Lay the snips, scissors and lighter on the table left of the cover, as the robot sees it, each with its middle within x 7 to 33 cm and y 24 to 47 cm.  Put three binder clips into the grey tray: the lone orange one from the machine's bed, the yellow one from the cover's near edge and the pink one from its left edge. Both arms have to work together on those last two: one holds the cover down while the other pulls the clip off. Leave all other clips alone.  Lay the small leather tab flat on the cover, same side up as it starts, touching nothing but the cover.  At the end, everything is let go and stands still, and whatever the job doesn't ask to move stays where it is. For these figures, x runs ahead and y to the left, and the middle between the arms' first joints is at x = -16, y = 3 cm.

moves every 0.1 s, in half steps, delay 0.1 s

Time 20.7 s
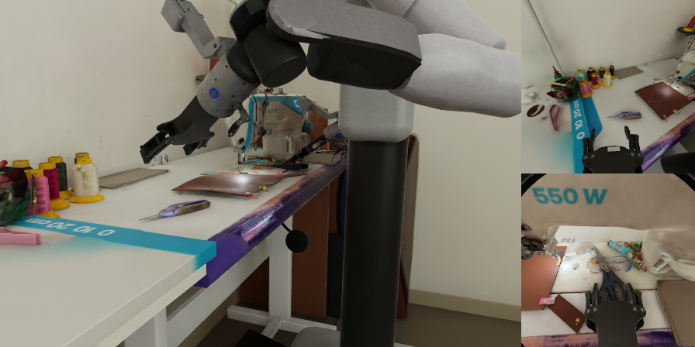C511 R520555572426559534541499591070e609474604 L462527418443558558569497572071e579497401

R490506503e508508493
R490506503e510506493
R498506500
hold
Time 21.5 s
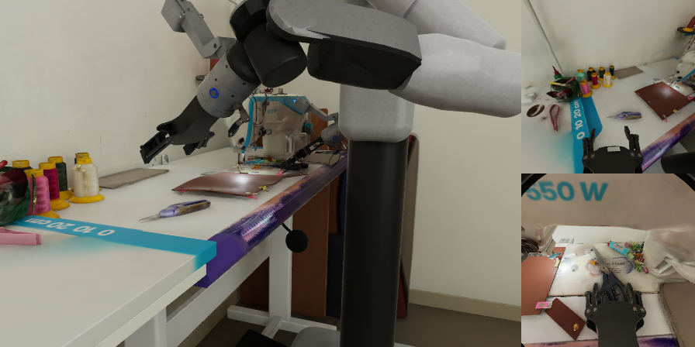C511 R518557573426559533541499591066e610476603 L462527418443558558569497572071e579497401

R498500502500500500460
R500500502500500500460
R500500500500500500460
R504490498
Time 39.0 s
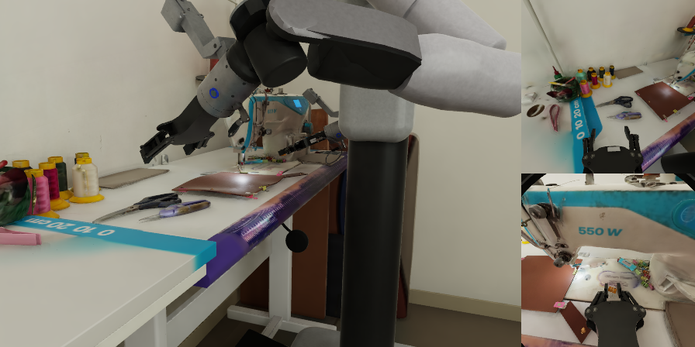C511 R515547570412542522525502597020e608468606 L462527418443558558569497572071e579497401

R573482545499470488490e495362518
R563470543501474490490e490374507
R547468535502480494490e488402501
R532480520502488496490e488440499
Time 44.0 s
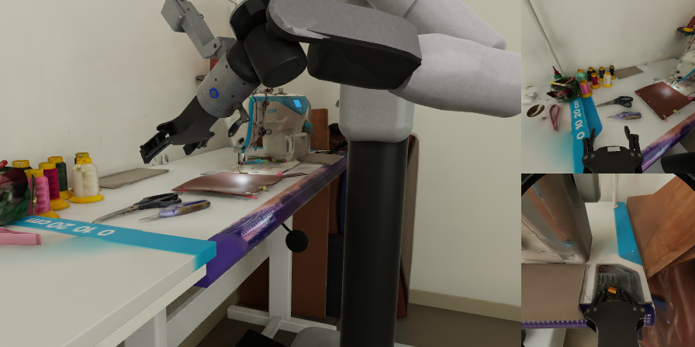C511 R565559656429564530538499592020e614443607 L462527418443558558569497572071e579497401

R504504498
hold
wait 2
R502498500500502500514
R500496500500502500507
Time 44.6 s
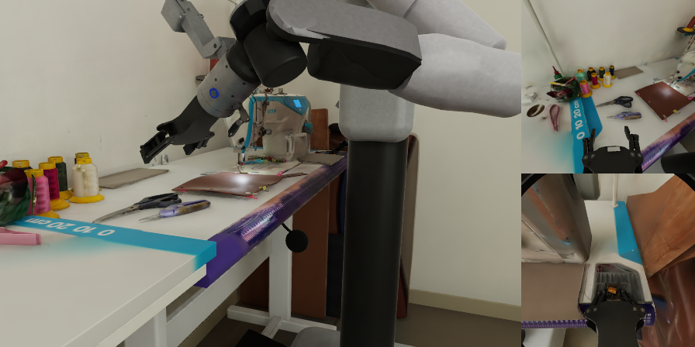C511 R566560656429564530539499592020e614443607 L462527418443558558569497572071e579497401

R500480500498500500505
R498466500
R500440504
R500426502
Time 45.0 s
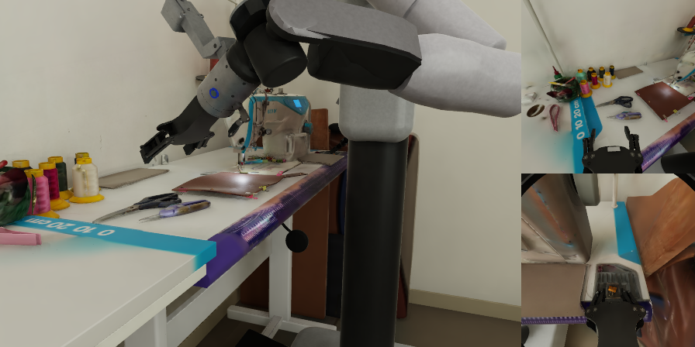C511 R566556655430565529538500592027e616440606 L462527418443558558569497572071e579497401

R500448506
R496478504
R494496498
R494496500
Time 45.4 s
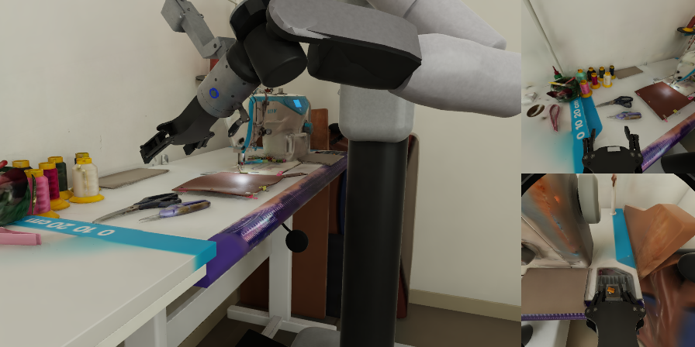C511 R567549655430565530539500592027e619434603 L462527418443558558569497572071e579497401

R494496500
R494496500
R498496500
hold
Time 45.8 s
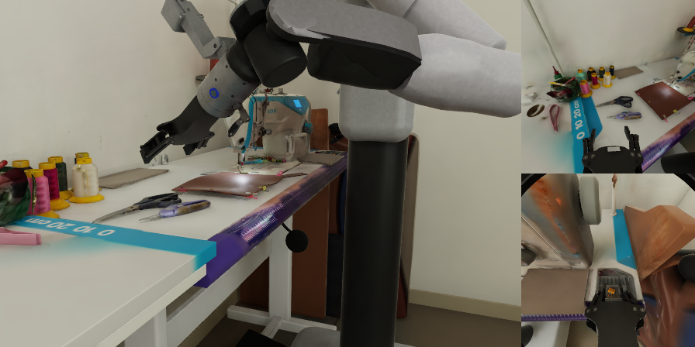C511 R567548655430564530539500592027e619434603 L462527418443558558569497572071e579497401

hold
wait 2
R495502486500498500500e500498500
R484504451500490500500e500492498
R469504404500482500500e500484496
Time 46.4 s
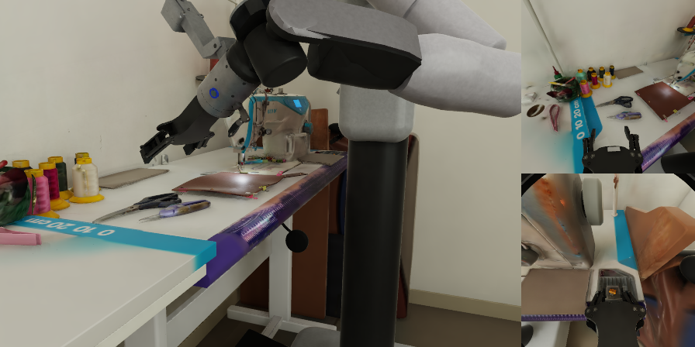C511 R565548653429564529537500593027e620433602 L462527418443558558569497572071e579497401

R458498365498478504500e500478494
R446482336495474510500e498476494
R441464322491474517500e496474494
R441448326489476521500e494474494
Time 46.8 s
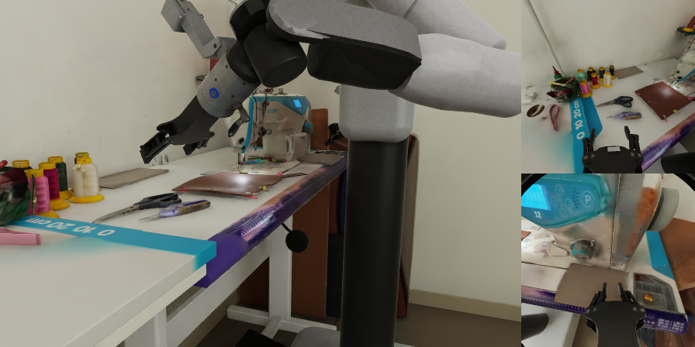C511 R555546625421560515520501598027e619429601 L462527418443558558569497572071e579497401

R446440343489480521500e492476497
R459442379491486517500e494480496
R476460426493494511500e496486496
R494484472e498494500
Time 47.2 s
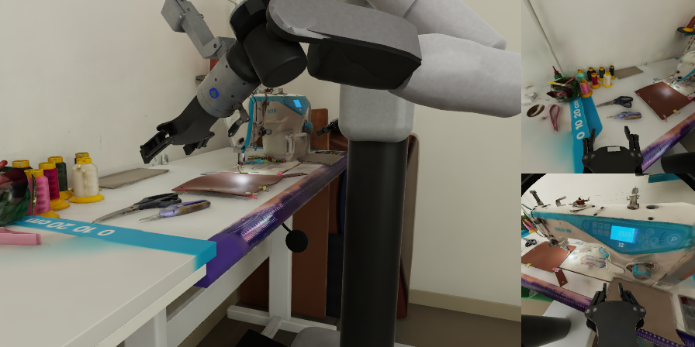C511 R544534597413549501506509599027e618425601 L462527418443558558569497572071e579497401

R502498496
hold
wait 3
R498508496500500498500e498504502
R487524487502496494500e493514511
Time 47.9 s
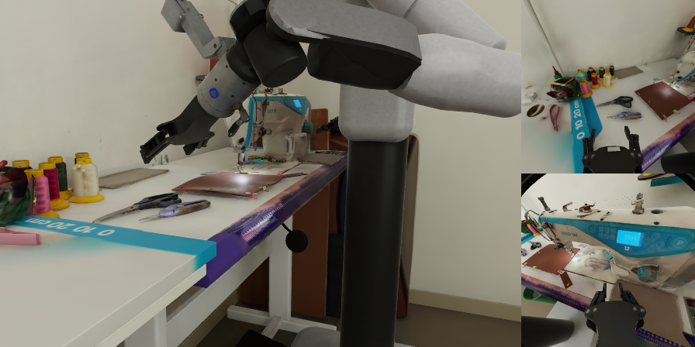C511 R544533595412548500506510599027e618425601 L462527418443558558569497572071e579497401

R472542470505492490500e485530519
R457552457509490487500e480542526
R444556446513490487500e476556528
R434548445519488491500e474564528
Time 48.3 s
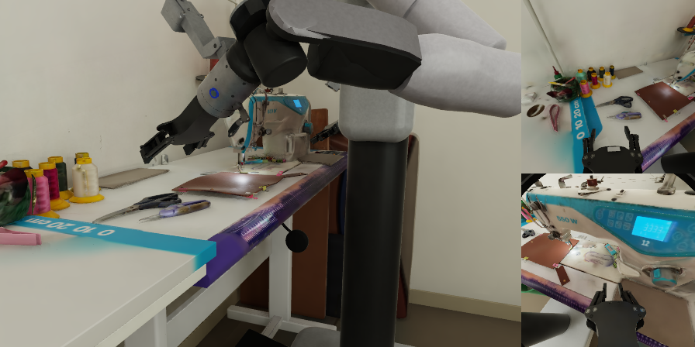C511 R537544589418557501501501600027e614432605 L462527418443558558569497572071e579497401

R426532445526488498500e474570526
R420510454532492504500e475574520
R417488460533494510500e477572516
R418468470531498516500e479566510
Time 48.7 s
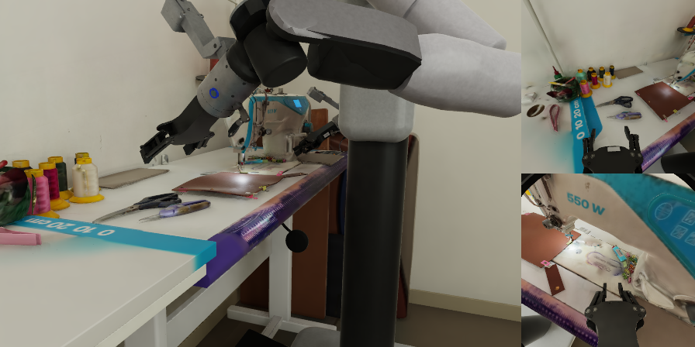C511 R521547581417555509495476597027e610445609 L462527418443558558569497572071e579497401

R430458479529500518500e482560505
R447458482521502516500e486546503
R467472488511502511500e492530501
R485490491502500506500e498514500
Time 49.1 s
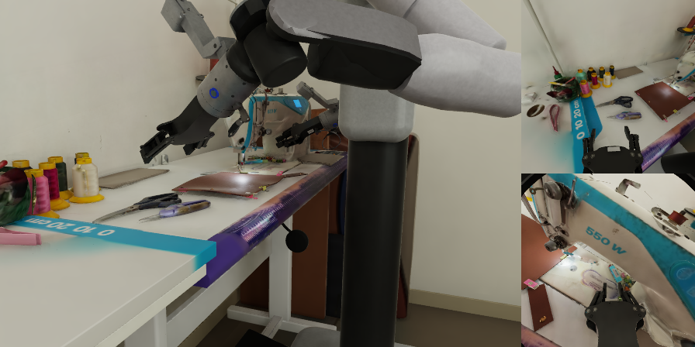C511 R511540579412544519500461592027e607454610 L462527418443558558569497572071e579497401

R498500496
hold
hold
hold
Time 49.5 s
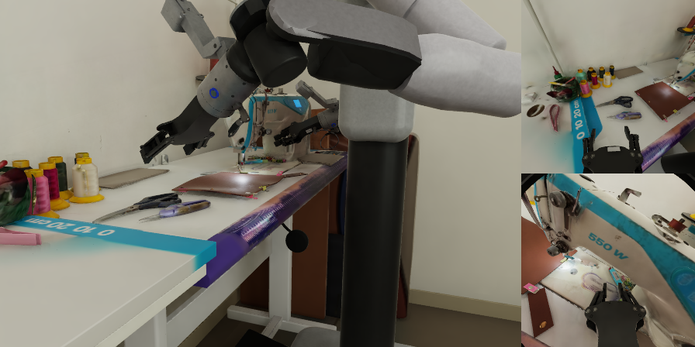C511 R510539579412543519500460592027e607456610 L462527418443558558569497572071e579497401

hold
R498504500506498500500e498504500
R492512505518494497500e496514500
R485522511532488496500e494528498
R475526520544486495500e494538496
R474534530552488494500e493548492
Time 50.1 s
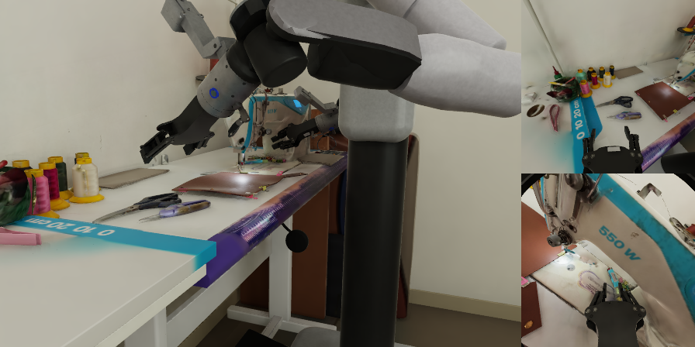C511 R507542581411541521492441580027e606460609 L462527418443558558569497572071e579497401

R475530536554490496500e493552490
R477524540554496496500e495550488
R481516542548500496500e497544488
R486510533538500497500e499534488
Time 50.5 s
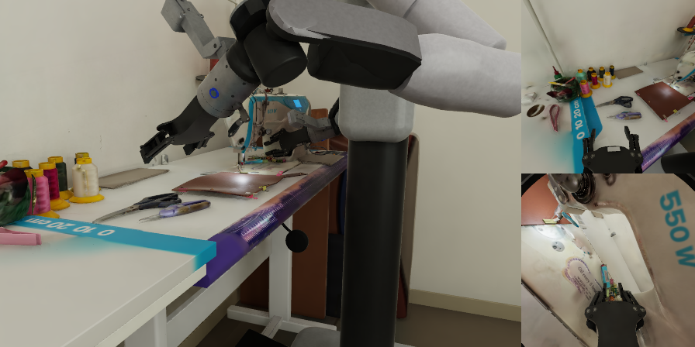C511 R502546588411534530487417555027e605468608 L462527418443558558569497572071e579497401

R494508523524500498500e499520492
R499506508508502497500e500510496
hold
hold
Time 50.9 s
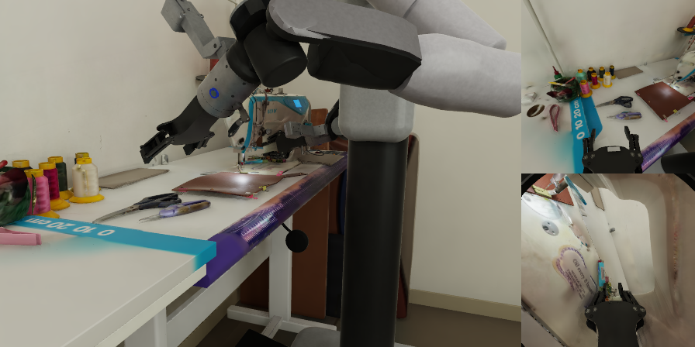C511 R501547592412530536486410542027e605472606 L462527418443558558569497572071e579497401

hold
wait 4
R496502500
R494502502
R490500507
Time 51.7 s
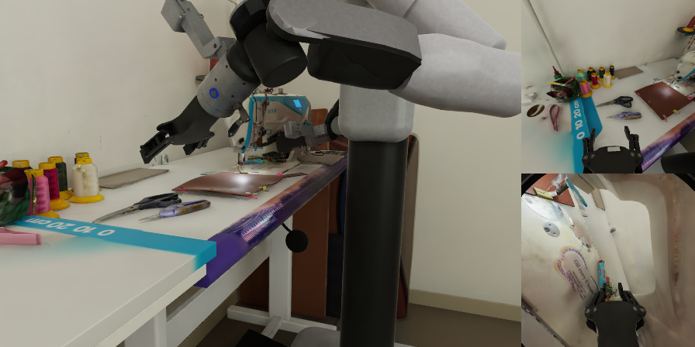C511 R501548592412531535486411543027e605473606 L462527418443558558569497572071e579497401

R489498509
R486498507
R486500507
R487500509500500500500
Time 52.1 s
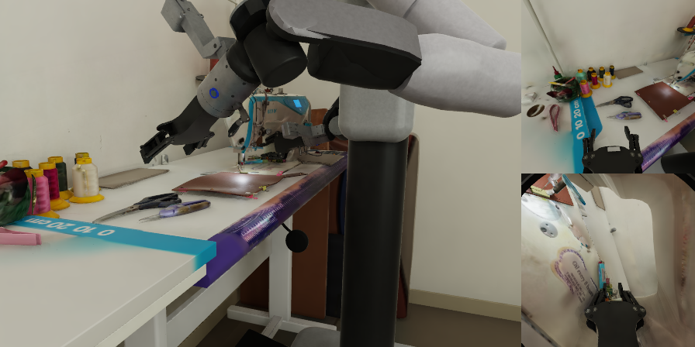C511 R499548592412531535486411543027e604473606 L462527418443558558569497572071e579497401

R489498509
R489496509
R489498509500500500500
R487500509
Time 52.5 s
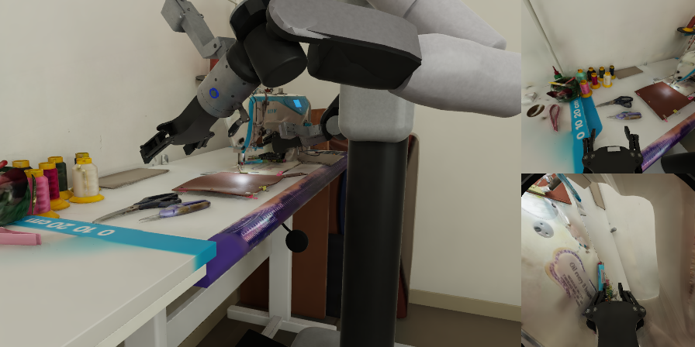C511 R498549593412532535485411543027e604474606 L462527418443558558569497572071e579497401

R487498509
R486498507500500500500
R488498507
R490496507
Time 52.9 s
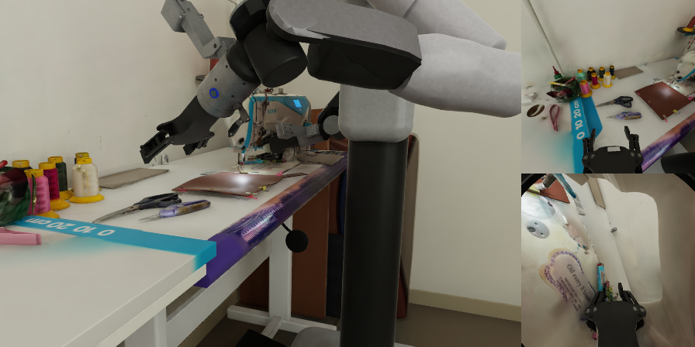C511 R496549594412533535484411544027e603474606 L462527418443558558569497572071e579497401

R494502506
R494506504
R494508504
R494508502
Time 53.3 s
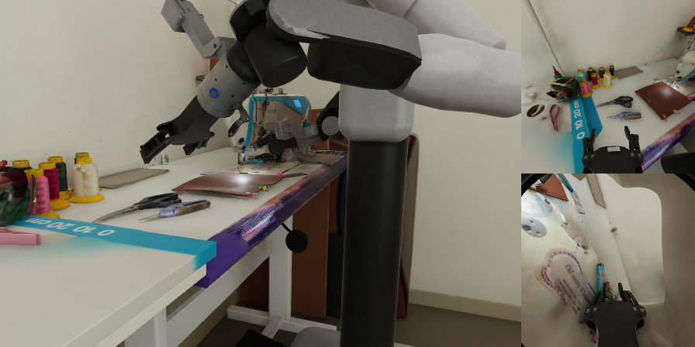C511 R495550595412533535484411544027e603475606 L462527418443558558569497572071e579497401

R496508502
R498506502
R500500500
hold
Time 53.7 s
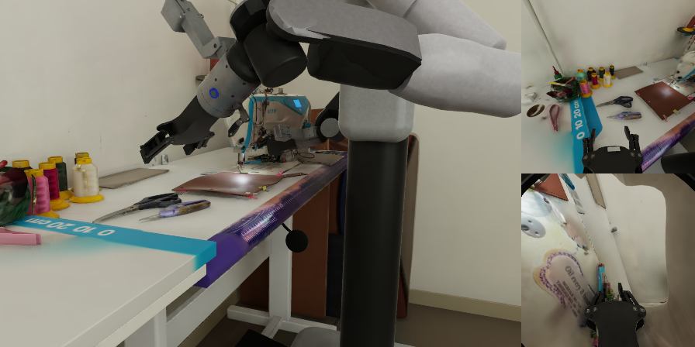C511 R494551595412532535485411543026e602476606 L462527418443558558569497572071e579497401

hold
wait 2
R500504500
R502508498
R505508492
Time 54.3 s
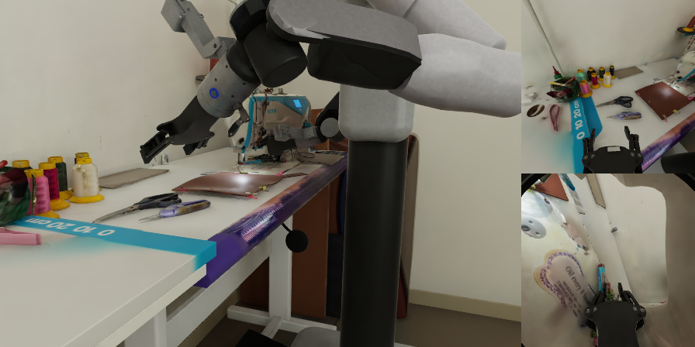C511 R494551594412532535485411543026e602476606 L462527418443558558569497572071e579497401

R511506485
R514506479
R514506477
R509504485
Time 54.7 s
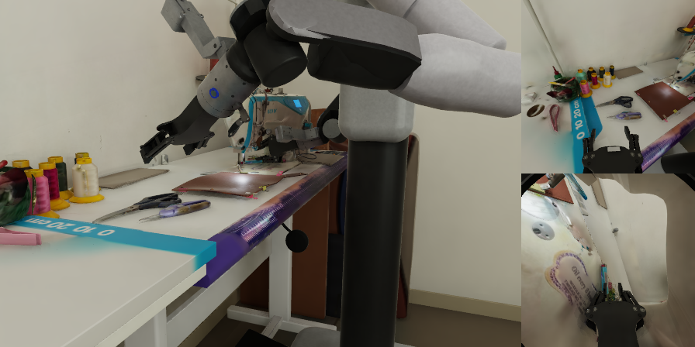C511 R496551592412532535485411543026e602477605 L462527418443558558569497572071e579497401

R507502485
R509500483
R507500485
R507502485
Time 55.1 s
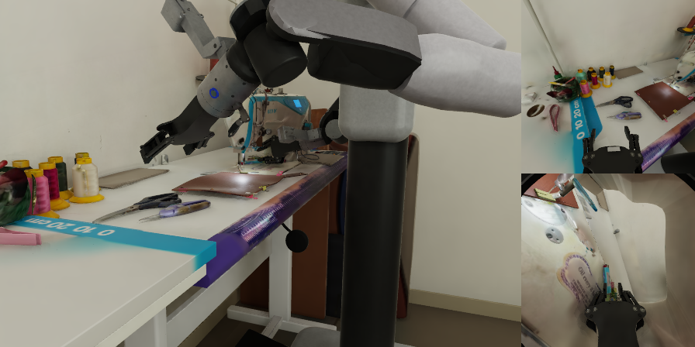C511 R497551590412532535485411543026e603478605 L462527418443558558569497572071e579497401

R509500483
R507502485
R509502485
R511500483
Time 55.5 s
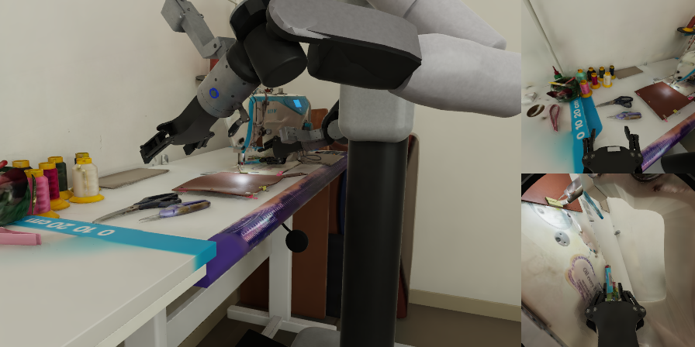C511 R498552587412532535485411543026e603478605 L462527418443558558569497572071e579497401

R507500485
R507500485
R509500483
R507502485
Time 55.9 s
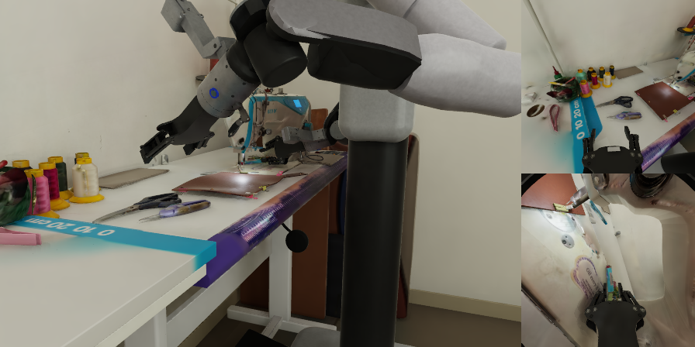C511 R500551585412532535485411543026e603479604 L462527418443558558569497572071e579497401

R507502485
R509500483
R509500485
R509500485
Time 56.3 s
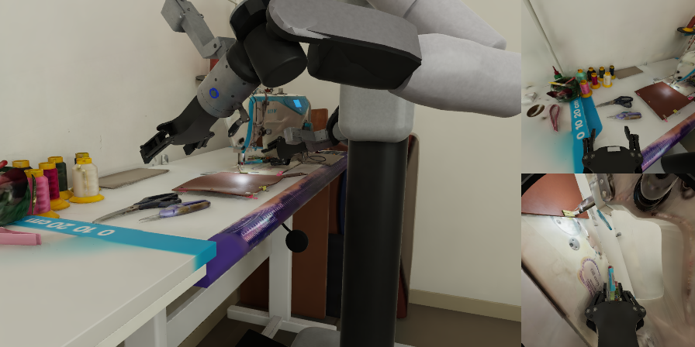C511 R501552583412532535485411543026e604480604 L462527418443558558569497572071e579497401

R509500483
R507502485
R507500485
R509500483
